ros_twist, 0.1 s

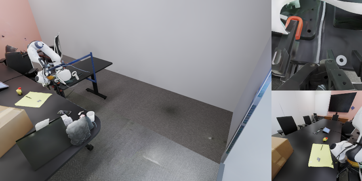R 194 220 36, -71 -10 -69, -16 99 3, 30. Camera 1096 2337 1281, -67 -48 -56, -58 81 0

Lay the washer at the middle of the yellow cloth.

twist: {linear: {x: -0.005, y: 0.001, z: -0.008}, angular: {x: 0.00, y: 0.00, z: -0.04}}
gripper: {position: 0.030}
